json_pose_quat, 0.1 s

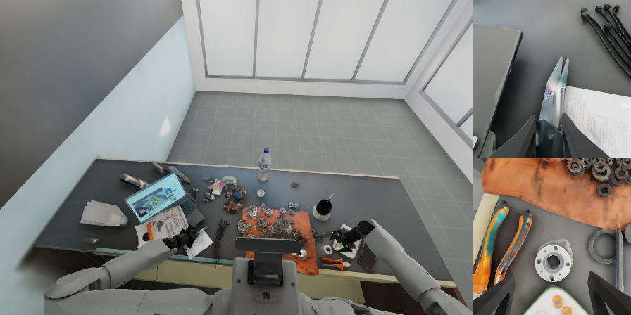R 382 -436 69, -13 52 -84, 97 25 0, 65. L 430 342 19, 60 -46 -66, -61 -80 0, 24. Camera -67 67 1247, 67 4 -74, 5 -100 -1
{"right": {"position": [0.382, -0.436, 0.069], "rotation": [0.220, -0.589, -0.758, -0.174], "gripper": 0.065}, "left": {"position": [0.430, 0.342, 0.019], "rotation": [0.133, 0.863, -0.290, 0.391], "gripper": 0.024}}

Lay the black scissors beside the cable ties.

{"right": {"rotation": [0.220, -0.589, -0.758, -0.173], "gripper": 0.066}, "left": {"position": [0.431, 0.341, 0.049], "rotation": [0.135, 0.860, -0.291, 0.397], "gripper": 0.000}}
